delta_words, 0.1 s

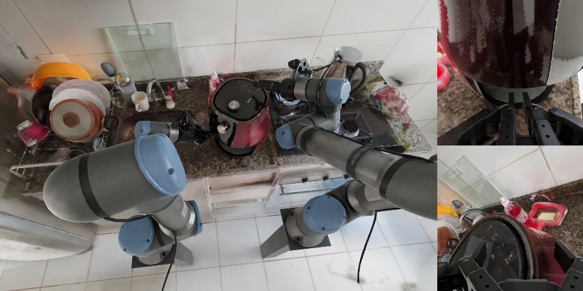R 156 645 659, -63 50 59, 75 57 32, 87. L -64 832 555, 74 59 33, 41 1 -91, 13. Camera 968, -2 86 51, 100 2 0

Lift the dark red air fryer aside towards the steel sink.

R down 3 tipaway 0 L right 2 down 1 away 1 tipaway 0 close 1
